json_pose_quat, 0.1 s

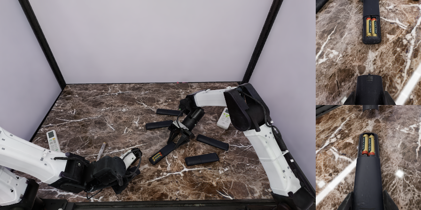R 277 -65 14, -58 60 -55, 73 68 -2, 37. L 131 96 40, 52 -46 -72, -73 -68 -9, 36. Camera -174 -20 663, 73 3 -68, 4 -100 -1
{"right": {"position": [0.277, -0.065, 0.014], "rotation": [0.437, -0.355, -0.806, -0.182], "gripper": 0.037}, "left": {"position": [0.131, 0.096, 0.040], "rotation": [0.109, 0.843, -0.386, 0.358], "gripper": 0.036}}

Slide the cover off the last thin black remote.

{"right": {"position": [0.272, -0.065, 0.044], "rotation": [0.403, -0.411, -0.807, -0.135], "gripper": 0.000}, "left": {"position": [0.130, 0.082, 0.056], "rotation": [0.158, 0.823, -0.404, 0.367], "gripper": 0.031}}
